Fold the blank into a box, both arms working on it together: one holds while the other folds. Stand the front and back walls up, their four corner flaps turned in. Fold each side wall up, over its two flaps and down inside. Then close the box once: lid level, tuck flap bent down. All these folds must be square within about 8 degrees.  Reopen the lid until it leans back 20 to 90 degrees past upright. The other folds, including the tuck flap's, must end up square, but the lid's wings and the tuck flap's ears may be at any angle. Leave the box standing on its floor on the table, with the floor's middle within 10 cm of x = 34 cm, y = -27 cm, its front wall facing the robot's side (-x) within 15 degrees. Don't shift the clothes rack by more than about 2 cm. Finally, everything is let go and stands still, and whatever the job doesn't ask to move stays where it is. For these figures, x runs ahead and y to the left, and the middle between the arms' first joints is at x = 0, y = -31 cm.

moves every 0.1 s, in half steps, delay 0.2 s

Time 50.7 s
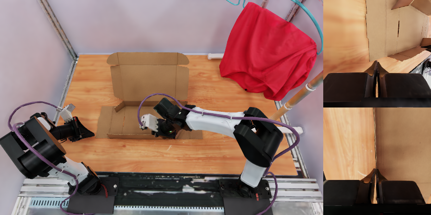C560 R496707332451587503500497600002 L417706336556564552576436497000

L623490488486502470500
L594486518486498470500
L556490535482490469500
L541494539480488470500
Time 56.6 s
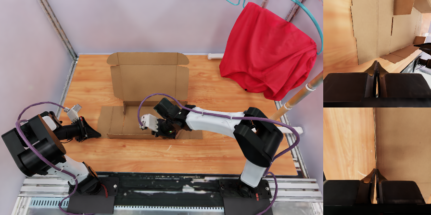C560 R496707332451587503500497600002 L424707336563562547570429500000

L577494503498502495500
L556494531496500494500
L524496555496492494500
L508498564495488493500
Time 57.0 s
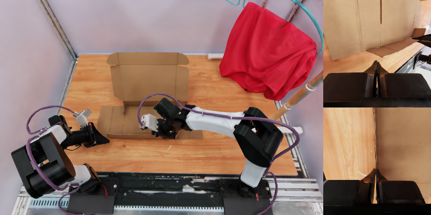C560 R496707332451587503500497600002 L437706329565562544570429495000

L506498568496490494500
L507494571497490496500
L512494564501492498500
L515494555500494500500
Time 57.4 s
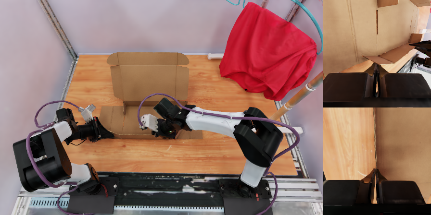C560 R496707332451587503500497600002 L439707335566561543568427497000

L512498542497494501500
L508498533497494501500
L499500524498492504500
L494502517498492504500
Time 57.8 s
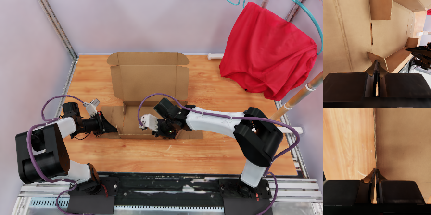C560 R496707332451587503500497600002 L444706342568559543567426496000

L491502513497492505500
L492504512497494505500
L493504510497494505500
L493504510497494505500
